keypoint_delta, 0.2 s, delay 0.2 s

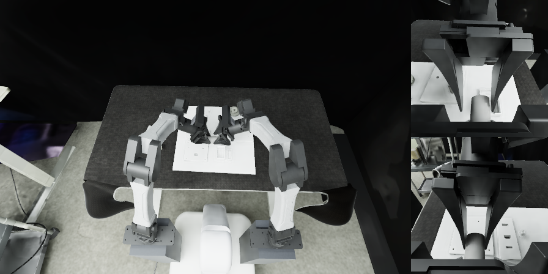R 44 865 520, -88 48 2, 3 1 100, 48. L 8 868 516, 88 48 -6, -4 -4 -100, 29. Camera 969, 0 85 52, 100 1 0

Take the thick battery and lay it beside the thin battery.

R524488500500498504499497495 L430506486507501554492498531
